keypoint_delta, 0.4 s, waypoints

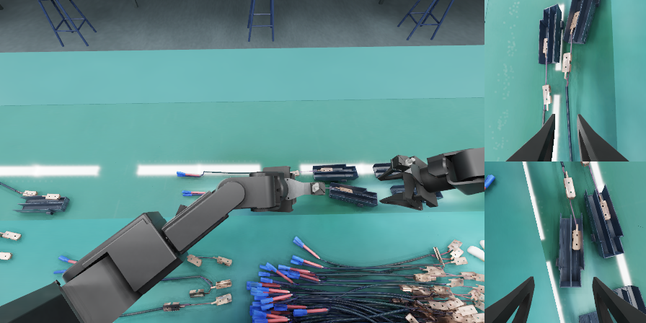R 360 512 213, -48 87 12, 24 -1 97, 61. L 123 522 224, 53 76 37, 4 42 -91, 23. Base. Camera 618, 0 87 50, 100 0 0

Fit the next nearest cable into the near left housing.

R499500499500500498504500506 L501498502498503496498499504 B500500500
